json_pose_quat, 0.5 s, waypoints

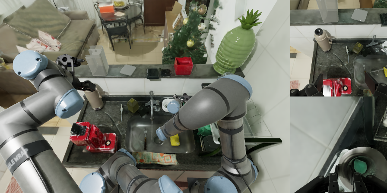R 613 -210 129, 64 -31 -70, -75 -47 -47, 25. L 372 340 548, 47 3 -88, 2 -100 -2, 87. Camera -51 22 1042, 62 4 -79, 3 -100 -3
{"right": {"position": [0.613, -0.210, 0.129], "rotation": [0.053, -0.766, 0.513, -0.384], "gripper": 0.025}, "left": {"position": [0.372, 0.340, 0.548], "rotation": [0.012, -0.970, -0.009, -0.244], "gripper": 0.087}}

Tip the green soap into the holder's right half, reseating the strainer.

{"right": {"position": [0.686, -0.229, 0.127], "rotation": [0.050, -0.766, 0.474, -0.432], "gripper": 0.015}}
